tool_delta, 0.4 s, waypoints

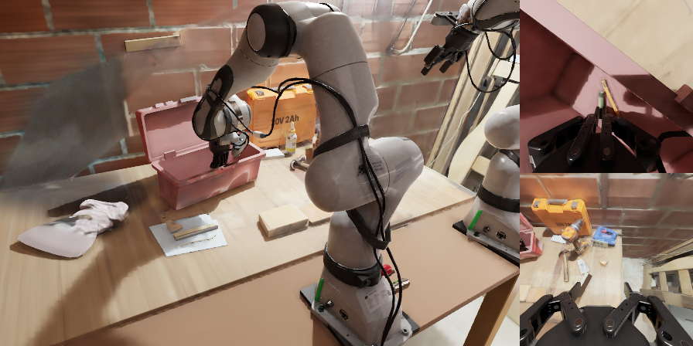R 580 249 1171, -23 87 42, 89 1 46, 90. L -145 609 1106, -4 99 10, -26 9 -96, 10. Camera 633, 0 48 88, 100 0 0

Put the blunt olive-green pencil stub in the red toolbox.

L500500497500500500490
